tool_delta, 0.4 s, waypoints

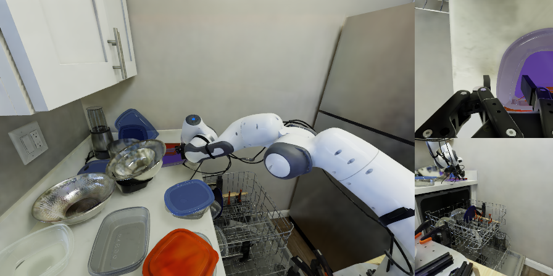R -123 525 910, -19 82 55, -94 1 -34, 44. Camera 551, 1 42 91, 100 -1 0

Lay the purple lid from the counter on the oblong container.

R494499508500499501460
